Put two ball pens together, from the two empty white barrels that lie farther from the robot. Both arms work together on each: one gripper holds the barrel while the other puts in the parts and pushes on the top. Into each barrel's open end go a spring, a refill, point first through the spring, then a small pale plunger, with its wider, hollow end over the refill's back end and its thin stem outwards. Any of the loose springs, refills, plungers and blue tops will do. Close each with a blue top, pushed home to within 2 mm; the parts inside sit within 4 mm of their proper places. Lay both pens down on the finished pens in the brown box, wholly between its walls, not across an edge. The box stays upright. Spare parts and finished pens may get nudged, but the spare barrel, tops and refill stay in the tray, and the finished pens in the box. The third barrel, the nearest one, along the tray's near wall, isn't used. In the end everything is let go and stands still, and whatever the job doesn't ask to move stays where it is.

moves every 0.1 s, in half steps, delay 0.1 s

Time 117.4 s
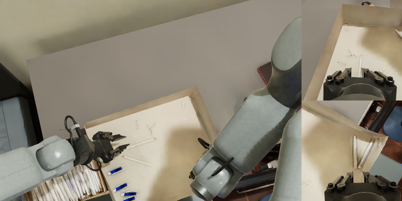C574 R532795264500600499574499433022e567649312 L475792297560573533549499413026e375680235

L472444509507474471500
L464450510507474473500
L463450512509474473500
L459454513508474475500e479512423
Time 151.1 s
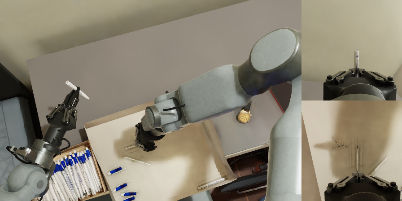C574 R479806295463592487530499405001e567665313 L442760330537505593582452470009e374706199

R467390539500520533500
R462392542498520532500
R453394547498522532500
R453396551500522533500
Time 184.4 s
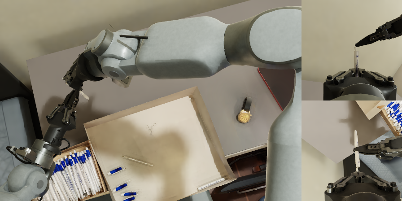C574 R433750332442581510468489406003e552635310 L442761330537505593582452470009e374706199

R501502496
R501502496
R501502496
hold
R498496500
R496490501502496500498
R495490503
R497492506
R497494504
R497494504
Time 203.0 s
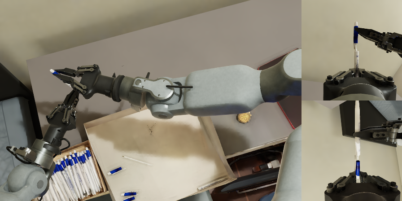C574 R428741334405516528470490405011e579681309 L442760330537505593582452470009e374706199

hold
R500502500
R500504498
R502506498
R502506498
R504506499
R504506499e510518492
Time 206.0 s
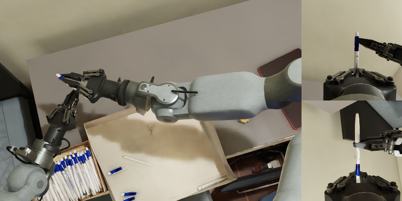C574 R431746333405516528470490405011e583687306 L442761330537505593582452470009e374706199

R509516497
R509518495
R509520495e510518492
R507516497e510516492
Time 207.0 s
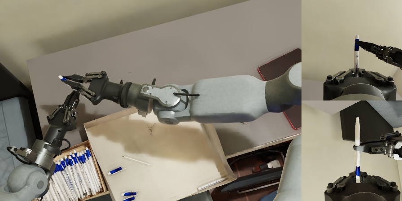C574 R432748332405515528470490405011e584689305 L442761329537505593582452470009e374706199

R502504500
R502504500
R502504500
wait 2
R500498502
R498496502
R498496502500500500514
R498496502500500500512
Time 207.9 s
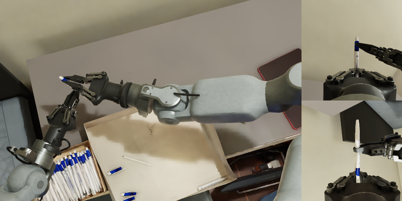C574 R432748332405516528470490405013e584689305 L442761329537505593582452470009e374706199

R498496502500500500509
R495484503 L505508495
R495482503 L505510495
R495484503 L503508494
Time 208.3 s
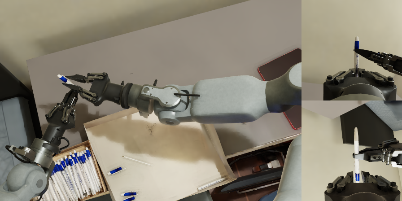C574 R433750332406517528470490405022e585689305 L441760330537504593582452470009e374706199

R496488501 L503504496
R507484497
R519478493
R538468492
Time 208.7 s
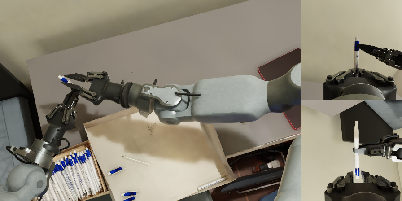C574 R434746332405516528470490405022e587687304 L441760330537505593582452470009e374706198

R550462490 Le506510489
R557456490 L490500474498500500492e498498467
R561454490 L480496450496498499492
R541468495 L485498459
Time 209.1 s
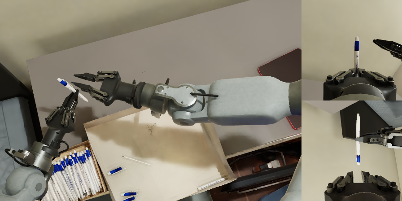C574 R444738329405516528470490405022e597682300 L439761325536506593582451471009e373704194

R535476498 L487500457483498503492
R536476492 L482508442468498507492
R525484496 L488498461479500504492
R510494502 L496496463481498503492e492466464
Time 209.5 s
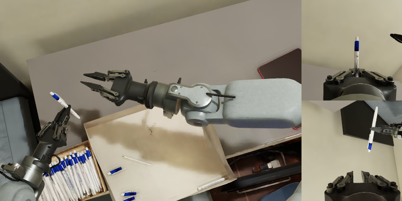C574 R450733328405516528470490405022e603679297 L435762316534521591584450480009e369695186

R502502498 L485508445468496507492e490452454
L487502459479498504492
L492496464481500505492
L483514444468496507492
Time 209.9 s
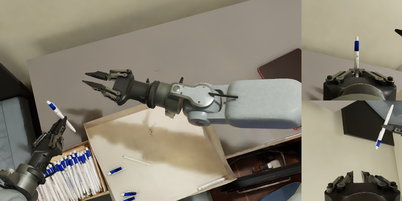C574 R450733328405516528470490405022e604678296 L433765306531540586586450492009e367687180

L488500465481498505492
L494500466481500503492
L481512448470496507492
L485502467481498507492
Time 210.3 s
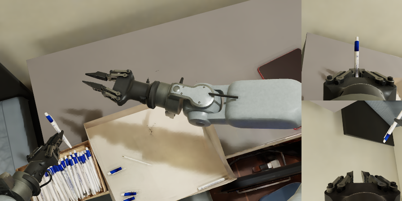C574 R450733328405516528470490405022e604678296 L428768295526558577588454505009e367680175

L492502466481500505492
L481516448470496507492
L485506467481498505492
L489506470481500505492
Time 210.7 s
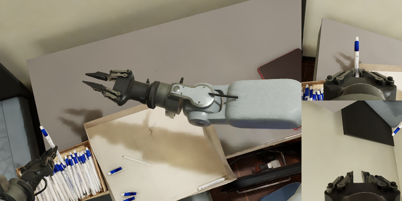C574 R450733328405516528470490405022e604678296 L426771287523571567590458514009e366675172

L480518450470498507492
L485508471483498507492
L487510471481498507492
L482524452468496507492
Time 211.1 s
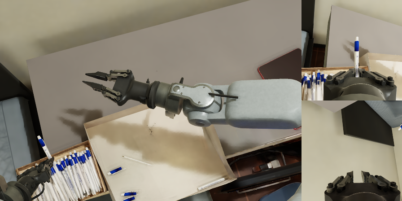C574 R450733328405516528470490405022e604678296 L422775278518583552591465524009e366673172

L488512474481500505492
L488516476483500505492
L479530458470496507492
L484520475481498505492
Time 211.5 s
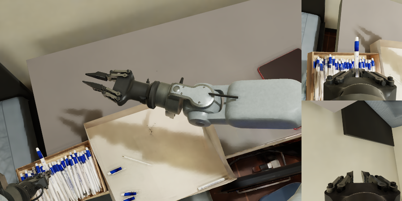C574 R450733328405516528470490405022e604678296 L420781268514593534591474532009e366675173

L488520488485498505492
L487530480479498506492
L489528484481498505492
L487520492487498504492
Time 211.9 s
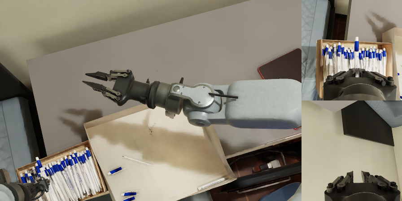C574 R450733328405516528470490405022e604678296 L418786264511597522591482536009e366679177

L492520497493500503492
L494520499496500501492
L494518497494500501492
L494516497
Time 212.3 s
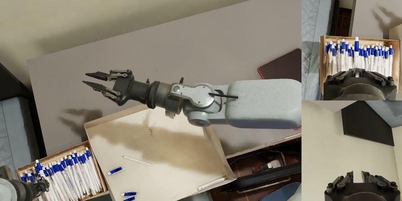C574 R450733328405516528470490405022e604678296 L417789263510598517591484538009e366682180

L496514501498500502492
L496512499495500503492
L498512500
L498512502498500502492
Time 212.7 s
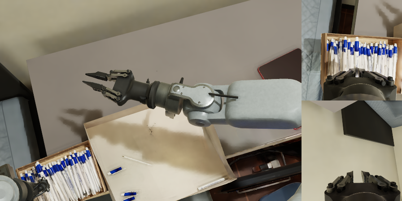C574 R450733328405516528470490405022e604678296 L417792262509599514591486538009e366684181

L496508501
L498504502
hold
hold
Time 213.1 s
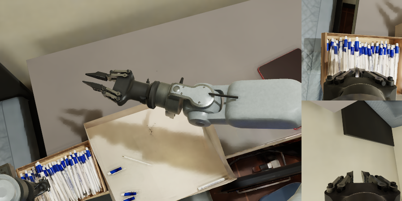C574 R450733328405516528470490405022e604678296 L417793262508599513591487539009e366685182

hold
hold
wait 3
L500514500
L500524498
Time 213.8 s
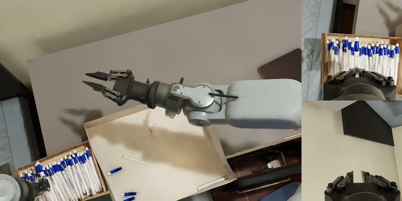C574 R450733328405516528470490405022e604678296 L416794263508599514592487538009e366685182

L501526496
L501522496
L500514498
L501512496
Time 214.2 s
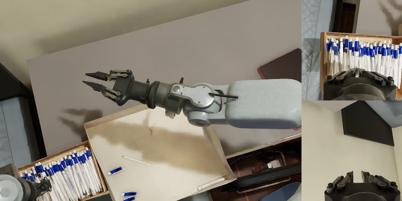C574 R450733328405516528470490405022e604678296 L416798262508599514591487538009e367687183

L500512498
L502514498
L502512500e498496514
L502512498e498494514
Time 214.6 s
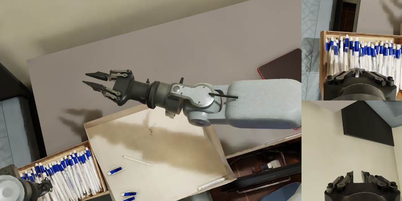C574 R450733328405516528470490405022e604678296 L417801262508599513591487538009e367688184

L498510500
L500506500
hold
hold
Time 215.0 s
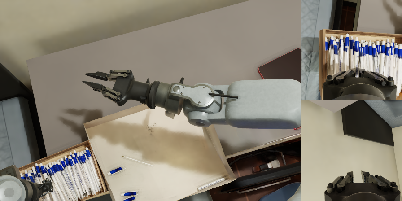C574 R450733328405516528470490405022e604678296 L416802262508599513591487538009e367687185

hold
L500500500500500500514
L500498502500500500511
L500498502500500500508
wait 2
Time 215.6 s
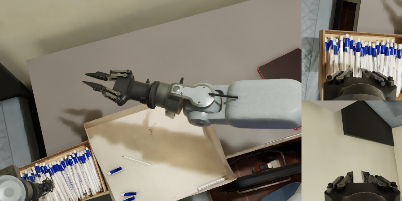C574 R450733328405516528470490405022e604678296 L416802262508599514591487538019e367687185

hold
hold
L500486500
L500470500
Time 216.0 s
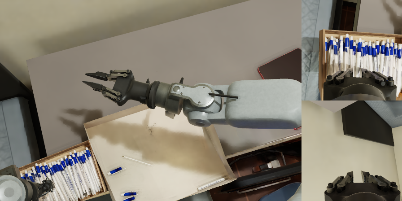C574 R450733328405516528470490405022e604678296 L416801262508599513591487539019e366686185

L500446502
L502430502
L501428504
L501434504
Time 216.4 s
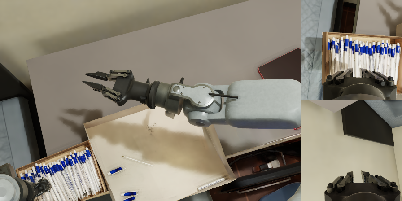C574 R450733328405516528470490405022e604678296 L416789261508599513591487539019e366682182

L502462502
L502486502
hold
hold
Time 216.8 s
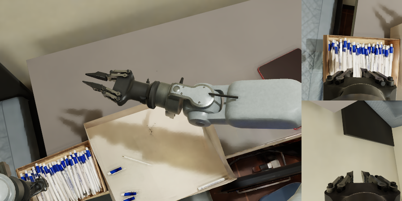C574 R450733328405516528470490405022e604678296 L416784262508599513591487538019e365680181

hold
hold
hold
hold
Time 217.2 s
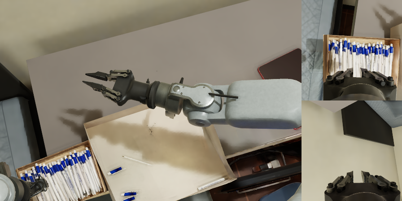C574 R450733328405516528470490405022e604678296 L416784262508599513591487538019e365680181

hold
hold
hold
hold
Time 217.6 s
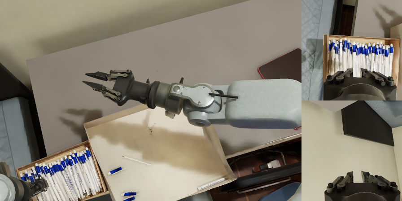C574 R450733328405516528470490405022e604678296 L416784262508599513591487538019e365680181

hold
hold
hold
hold
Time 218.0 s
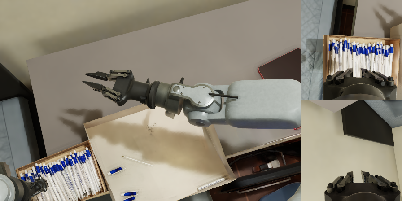C574 R450733328405516528470490405022e604678296 L416784262508599513591487538019e365680181

done
